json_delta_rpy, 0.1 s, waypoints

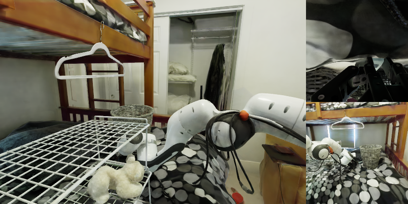R 843 336 116, 71 8 -70, -3 100 8, 22. Camera 57 539 628, 84 -50 -21, -51 -86 1

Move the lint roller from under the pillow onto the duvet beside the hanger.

{"arm": {"position": {"x": -1.8, "y": -3.7, "z": 8.5}, "rotation": {"roll": 0.1, "pitch": -0.3, "yaw": -0.2}, "grip": 0.00}}
